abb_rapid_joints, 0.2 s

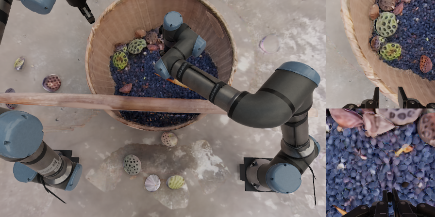R joints -41 -129 -74 -67 90 31, 580 -63 273, 0 0 -100, 29 -96 0, 10. L joints -101 -109 -63 -96 90 43, 601 273 561, 3 -1 -100, -81 -58 -2, 29. Camera 61 -68 1307, 23 4 -97, 4 -100 -3
T_ROB_R: MoveAbsJ [-41.4,-128.9,-74.5,-66.8,90.0,31.2], vmax, fine, tool0;
T_ROB_R: g_MoveTo 10.0;
T_ROB_L: MoveAbsJ [-100.7,-109.1,-62.5,-96.5,90.0,43.4], vmax, fine, tool0;
T_ROB_L: g_MoveTo 29.5;

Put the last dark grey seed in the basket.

T_ROB_R: MoveAbsJ [-44.8,-132.5,-74.0,-63.7,90.0,29.9], vmax, fine, tool0;
T_ROB_R: g_MoveTo 0.0;
T_ROB_L: g_MoveTo 30.3;
